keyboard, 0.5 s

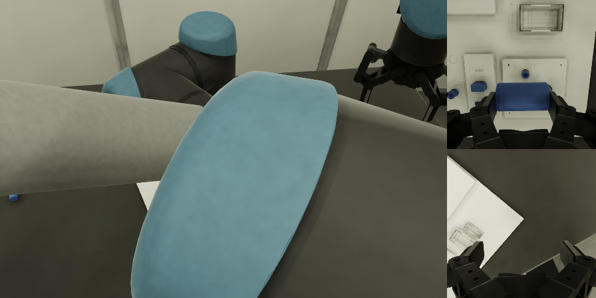R 278 448 515, 0 100 0, 91 0 -42, 85. L -15 588 499, 1 100 1, 42 0 -91, 54. Camera 700, 1 72 69, 100 -1 0

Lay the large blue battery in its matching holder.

R> a1 f1 L> d79 f29 w12 x13
